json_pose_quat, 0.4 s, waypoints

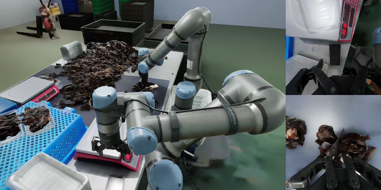R 344 -527 30, 0 0 -100, -14 -99 0, 35. L 225 264 179, 0 0 -100, -98 -21 0, 87. Camera -27 661 800, 25 -79 -56, -95 -30 0
{"right": {"position": [0.344, -0.527, 0.030], "rotation": [0.002, 0.997, -0.072, 0.000], "gripper": 0.035}, "left": {"position": [0.225, 0.264, 0.179], "rotation": [0.001, -0.777, 0.630, 0.002], "gripper": 0.087}}

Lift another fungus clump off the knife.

{"right": {"position": [0.341, -0.524, 0.055], "rotation": [0.002, 0.997, -0.072, -0.003], "gripper": 0.000}, "left": {"gripper": 0.088}}
